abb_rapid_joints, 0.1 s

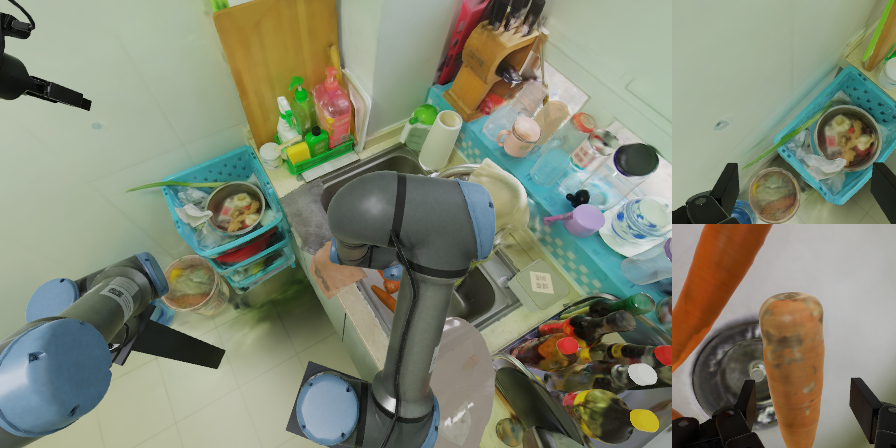R joints -80 -132 -126 -2 85 -79, 530 -375 -142, 19 -6 -98, 98 -4 19, 65. L joints -44 -53 -110 -84 71 40, 369 373 430, 48 3 -88, 3 -100 -2, 87. Camera 26 -315 945, 43 14 -89, 31 -95 0
T_ROB_R: MoveAbsJ [-80.2,-132.4,-126.0,-1.7,84.7,-78.6], vmax, fine, tool0;
T_ROB_R: g_MoveTo 64.5;
T_ROB_L: MoveAbsJ [-44.4,-52.8,-110.3,-84.4,71.3,39.5], vmax, fine, tool0;
T_ROB_L: g_MoveTo 87.1;

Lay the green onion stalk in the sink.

T_ROB_R: MoveAbsJ [-79.9,-131.6,-126.4,-1.9,84.3,-78.1], vmax, fine, tool0;
T_ROB_R: g_MoveTo 64.4;
